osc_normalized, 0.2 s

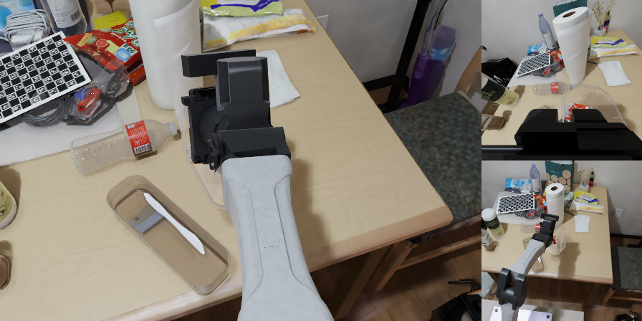R 573 -75 186, 80 20 -57, 8 -97 -23, 1. Camera 150 2 748, 54 -19 -82, -33 -94 0

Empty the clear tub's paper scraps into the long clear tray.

[-0.100, 0.108, 0.044, 0.140, 0.067, 0.021, 1.00]
